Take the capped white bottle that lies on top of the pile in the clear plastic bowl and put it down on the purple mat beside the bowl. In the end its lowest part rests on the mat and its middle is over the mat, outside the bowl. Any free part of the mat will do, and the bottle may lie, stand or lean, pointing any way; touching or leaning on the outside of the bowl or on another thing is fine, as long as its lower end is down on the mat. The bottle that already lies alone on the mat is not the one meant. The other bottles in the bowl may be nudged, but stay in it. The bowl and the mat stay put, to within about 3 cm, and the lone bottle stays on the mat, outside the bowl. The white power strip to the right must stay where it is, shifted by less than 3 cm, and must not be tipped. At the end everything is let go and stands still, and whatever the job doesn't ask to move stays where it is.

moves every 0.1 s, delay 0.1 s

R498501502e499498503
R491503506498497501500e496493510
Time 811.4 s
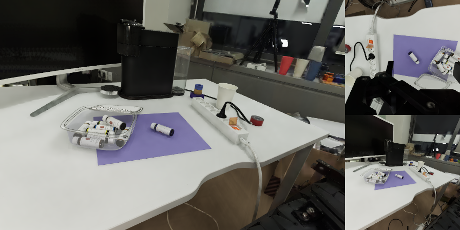C524 R510478335514597519410521461088e579413232

R481507514497493502500e492485523
R468513523494489503500e485476539
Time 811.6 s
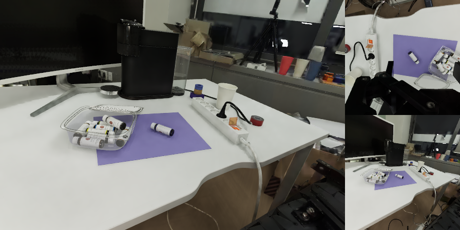C524 R509478336514597519411521460088e579413233

R456520532492485504500e477468556
R446528541489483505500e468464572
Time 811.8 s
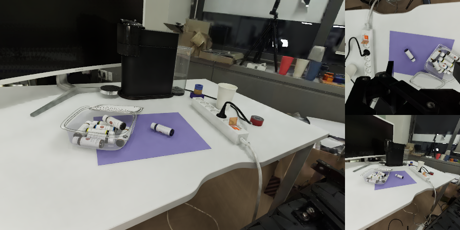C524 R505480339511598519413519455088e577410236

R438538548488482506500e458464586
R433549553487481506500e449469597
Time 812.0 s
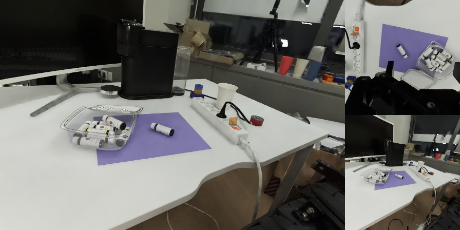C524 R499484344507598517417515447088e574406245

R432561557487481505500e441477604
R433573558488481504500e434488608
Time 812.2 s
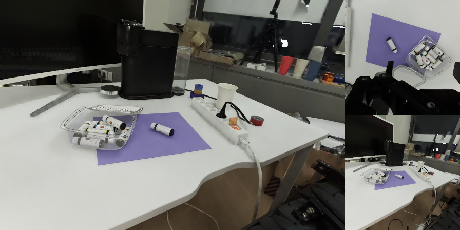C524 R490491351503599512422510439088e568401256

R436583558489482503500e430501607
R442592556491483502500e427514603
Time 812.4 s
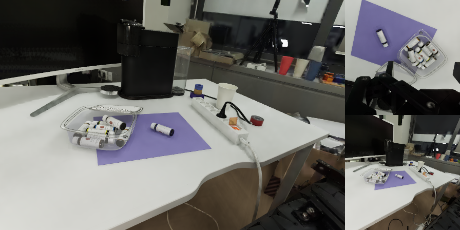C524 R481502359500600508427505431088e560399271

R450598553493484501500e427526595
R458599548495485501500e430535584
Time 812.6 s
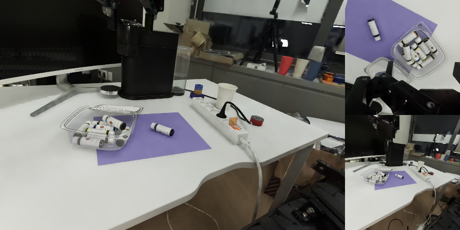C524 R474516366499600503433502425088e550401284

R466597542497486500500e436541573
R474589536498487499500e444543561
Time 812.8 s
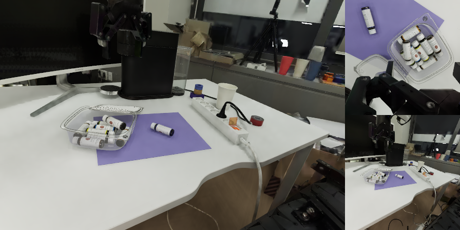C524 R469531372499600501439500421088e540405296

R481576530499489499500e453541548
R486559525500491499500e463535535
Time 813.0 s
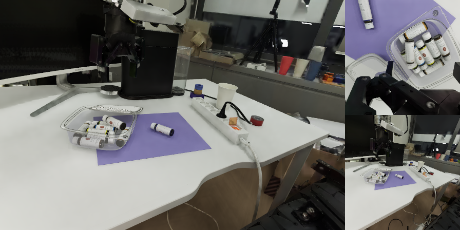C524 R467545376500600500444500417088e532411305

R489538519500493500500e475525523
R490518513500496501500e486515512
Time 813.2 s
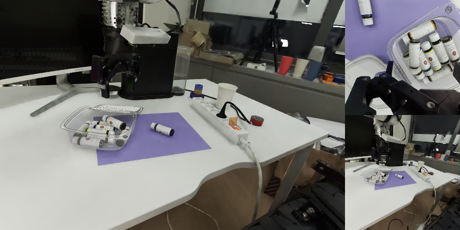C524 R466555378501600500447500415088e527416310

R491504510500497502500
R493497507
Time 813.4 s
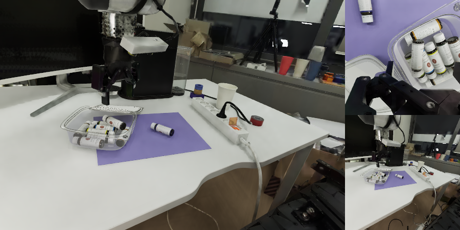C524 R465559380502600499449500414088e525418313

R495495506
R496496505
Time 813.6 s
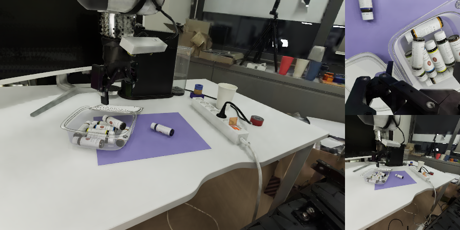C524 R465559380501600500449500414088e524419313

R497497504
R497497503
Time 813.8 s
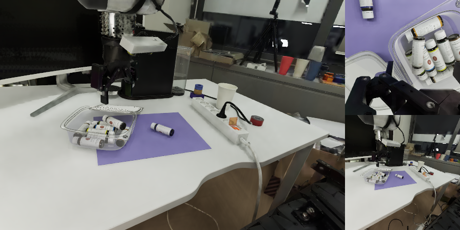C524 R464559381500600500450500414088e524419313

R498498502
hold
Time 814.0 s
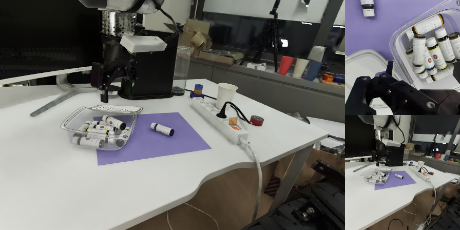C524 R464558381500600500450500413088e524419313

hold
hold
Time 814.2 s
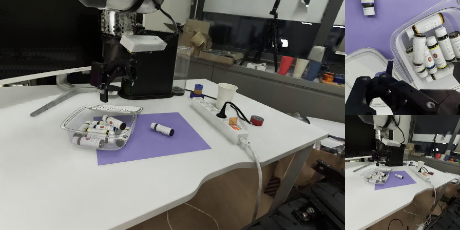C524 R463558381500600500450500413088e524419313

hold
hold
R501509498500501499460
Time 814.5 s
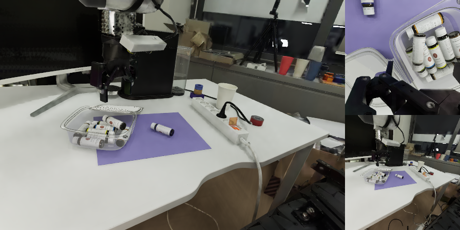C524 R463558381500600500450500413088e524419313

R501517497500501499460
R501528496500501499460
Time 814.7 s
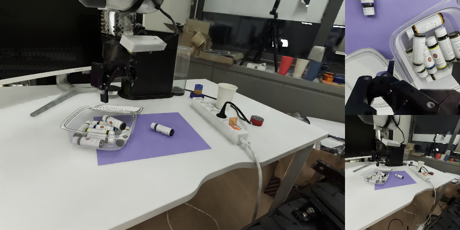C524 R464558381500600500450500413081e524419313

R500534497500501500461
R500534498501502500470
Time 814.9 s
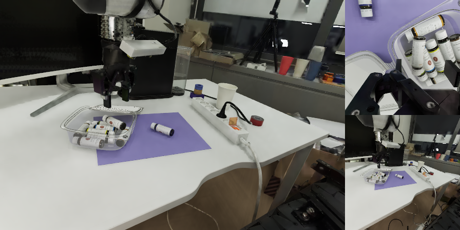C524 R464562380500600499451500413062e523420314

R499526500501502500479
R498520500501501501488
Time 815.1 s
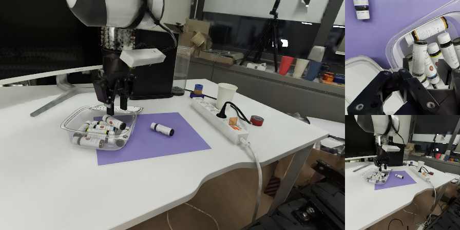C524 R464567380501600499450500413044e521422315

R497515501
R497513502
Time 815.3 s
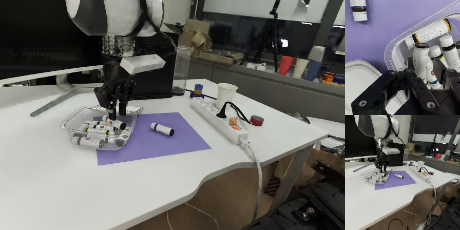C524 R465570380501600499450500413036e520424317

R497512502
R496512501
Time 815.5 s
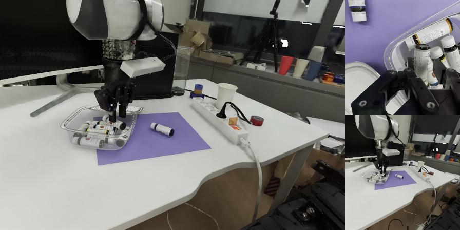C524 R465572380501600500450500413036e519425317

R496509501
R496510501
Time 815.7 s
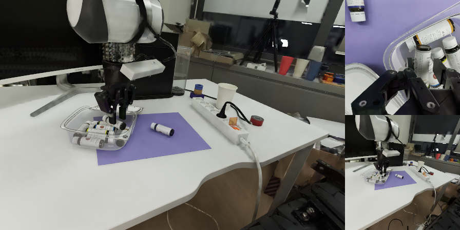C524 R465573380501600500450500413036e519426318

R496510501
R496510501
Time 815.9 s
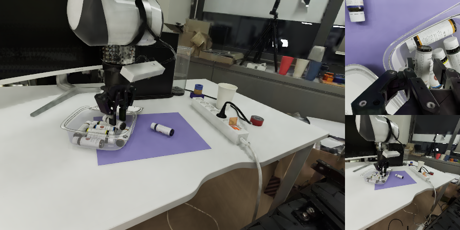C524 R465574380501600500450500413036e518426318

R496507501
R496505500
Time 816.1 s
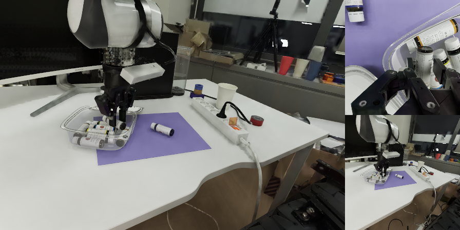C524 R465575380501600500450500413036e518427319

R496503500
R496502500
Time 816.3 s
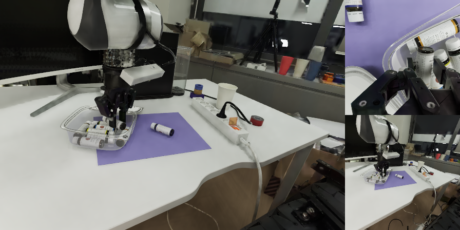C524 R465576380501600500450500413036e518428319

R497502500
R497502500
R497502499
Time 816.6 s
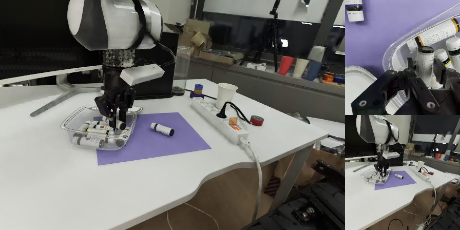C524 R464576380500600500450500413036e518428319

R498501499
hold
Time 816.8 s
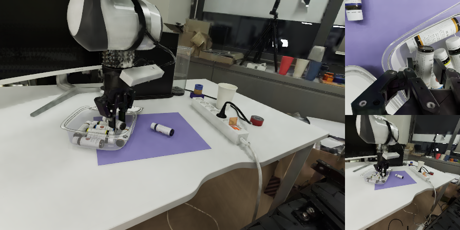C524 R464576380500600500450500413036e517428319

hold
hold
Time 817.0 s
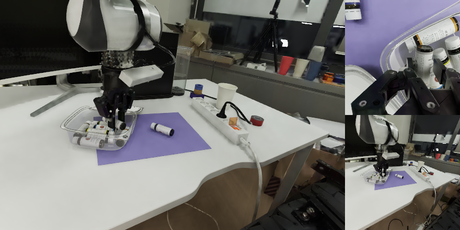C524 R464576380500600500450500413036e517428319

hold
R500500501500501500463
R500500500500501500463
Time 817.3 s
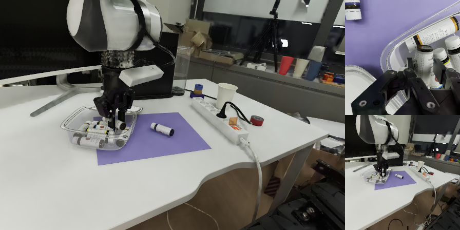C524 R464576380500600500450500413035e517428319

R500500500500501499466
R500500500500500499475
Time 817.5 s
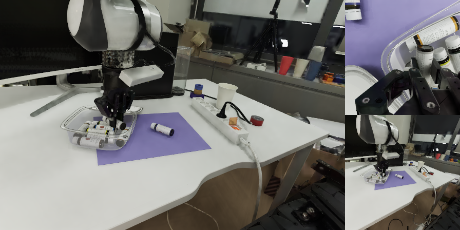C524 R464576380500600500449500414023e518428319

R500500500500500499478
R500500500500500499478
